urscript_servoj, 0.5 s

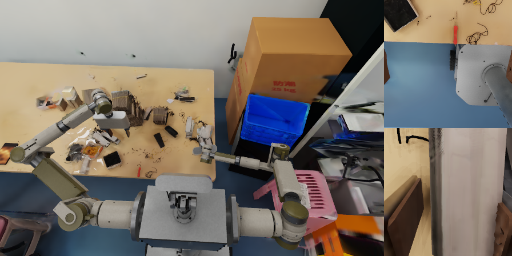R joints -32 80 -83 -141 -72 -112, 530 -65 18, 37 8 -92, 21 -98 0, 37. L joints -24 35 -107 -110 104 -57, 420 381 388, 0 -1 -100, 4 -100 1, 84. Camera -155 -31 1320, 56 3 -83, 5 -100 0
servoj([-0.5520, 1.3898, -1.4487, -2.4643, -1.2505, -1.9597]) # right
rq_move(142) # right
servoj([-0.4221, 0.6136, -1.8696, -1.9181, 1.8151, -1.0022]) # left
rq_move(0) # left

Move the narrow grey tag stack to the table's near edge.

servoj([-0.5474, 1.3988, -1.4386, -2.4585, -1.2516, -1.9670]) # right
rq_move(185) # right
servoj([-0.4207, 0.6165, -1.8733, -1.9177, 1.8130, -1.0056]) # left
